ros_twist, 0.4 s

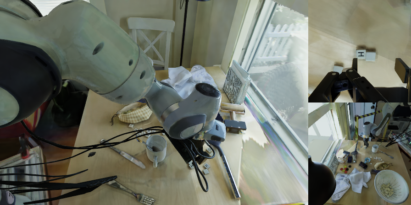R 624 -104 52, -1 1 -100, 1 100 1, 62. Camera 322 -356 694, 36 64 -68, 86 -51 -2

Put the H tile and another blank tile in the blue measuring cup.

twist: {linear: {x: -0.006, y: -0.023, z: -0.043}, angular: {x: 0.00, y: 0.00, z: 0.00}}
gripper: {position: 0.063}
